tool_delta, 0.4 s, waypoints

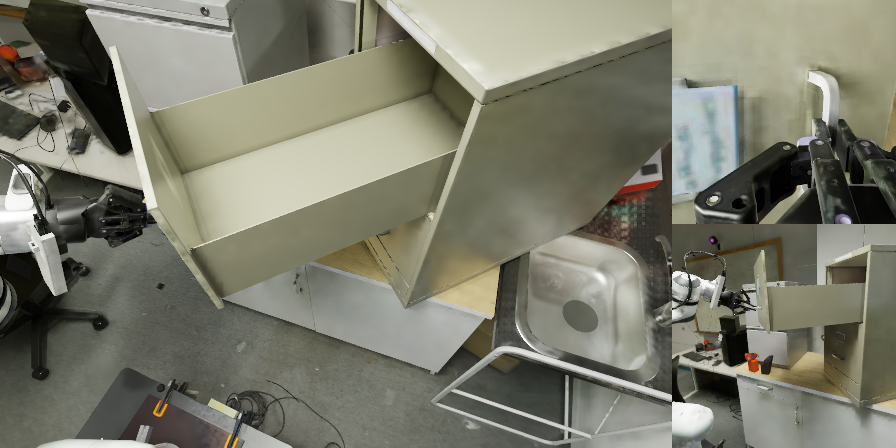R -315 562 397, 84 40 36, -36 92 -18, 12. Camera 1099, -1 83 56, 100 1 0

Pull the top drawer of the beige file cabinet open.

R502524456498497501488
